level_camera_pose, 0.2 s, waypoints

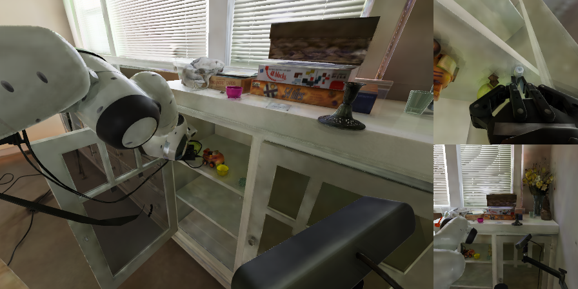R -173 498 857, -6 79 61, -100 -1 -8, 16. Camera 136, 1 46 89, 100 -3 0
R457625464494579561400499492016

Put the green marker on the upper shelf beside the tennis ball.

R457625465493578562401499490000
